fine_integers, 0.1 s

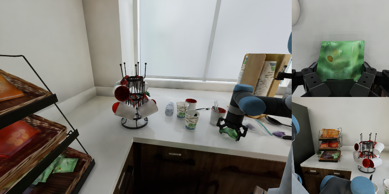R 302 -412 19, 0 0 -100, -99 12 0, 72. Camera 277 341 475, 62 -70 -36, -74 -67 1
30211,-41184,1882,20837,-23500,16,7206

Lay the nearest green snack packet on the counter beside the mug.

30300,-41155,1632,20835,-23505,-18,7200
